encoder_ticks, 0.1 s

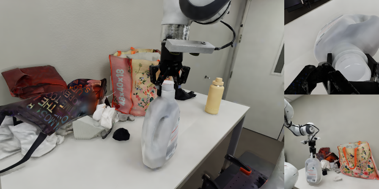R joints 6 -27 21 -139 8 114 40, 365 196 291, 1 -1 -100, 34 94 0, 58. Camera 31 576 450, 74 -59 -32, -61 -79 6
2114,1746,2286,467,2144,3340,2508,58

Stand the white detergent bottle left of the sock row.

2122,1788,2316,527,2150,3317,2553,19
